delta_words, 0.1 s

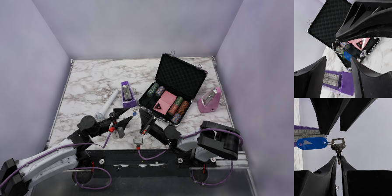R -45 692 327, -81 -18 55, 9 -98 -18, 7. L -100 688 313, 91 2 40, 27 71 -65, 44. Camera 905, -1 86 50, 100 2 0

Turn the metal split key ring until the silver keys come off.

R right 2 up 10 tipaway 1 tipleft 2 close 7 L right 0 tipaway 0 close 1
